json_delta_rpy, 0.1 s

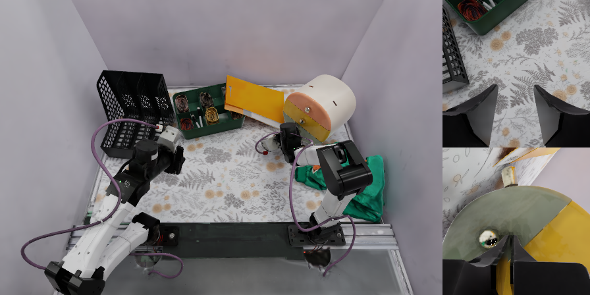R 437 -275 80, 83 -15 -54, 55 45 71, 5. L 231 194 211, 78 -38 -49, -44 -90 0, 45. Camera -185 24 955, 52 2 -86, 0 -100 -2

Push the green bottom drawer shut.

{"right": {"position": {"x": -12.7, "y": 5.2, "z": -1.8}, "rotation": {"roll": -0.7, "pitch": 1.4, "yaw": -1.1}, "grip": 0.50}, "left": {"grip": 0.51}}
